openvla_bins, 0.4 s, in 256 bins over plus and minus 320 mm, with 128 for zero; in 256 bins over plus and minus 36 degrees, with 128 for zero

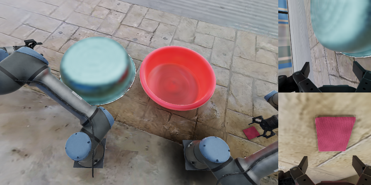R 819 276 1104, -52 55 65, 33 83 -44, 88. L -710 -320 1125, 64 -31 70, -31 73 60, 87. Camera 1137, 2 -48 -88

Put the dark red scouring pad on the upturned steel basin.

132 127 127 128 128 128 255 128 128 128 128 128 128 255
